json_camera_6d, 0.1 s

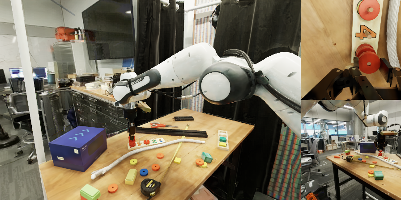R -103 199 823, 4 97 25, 27 23 -94, 35. Camera 470, -3 -97 -25
{"arm": {"position": [-0.103, 0.199, 0.823], "rotation": [0.963, -0.099, 0.249, 0.266, 0.229, -0.936], "gripper": 0.035}}

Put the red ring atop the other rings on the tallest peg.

{"arm": {"position": [-0.101, 0.209, 0.825], "rotation": [0.963, -0.102, 0.249, 0.267, 0.230, -0.936], "gripper": 0.021}}
